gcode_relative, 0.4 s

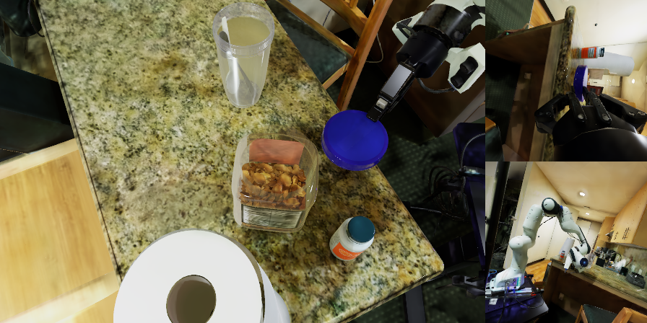R 501 -102 49, 56 74 -38, 24 30 92, 24. Camera 710 292 626, 4 -44 -90, -100 -8 0

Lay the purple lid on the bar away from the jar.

G91 G1 X-3.5 Y-1.5 Z-29.4 A-0.1 B-0.4 C-0.3 S0.3
